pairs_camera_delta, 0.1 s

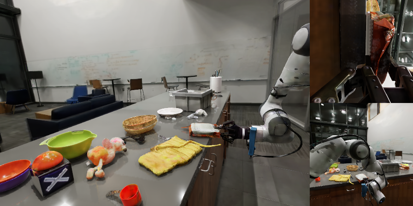R 349 157 878, -95 -2 30, -5 -98 -21, 27. Camera 377, -6 -98 -21

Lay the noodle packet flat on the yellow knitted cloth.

position x=-19 y=-62 z=-17 rotation rx=-0.1 ry=+0.0 rz=+0.1 grip=-27
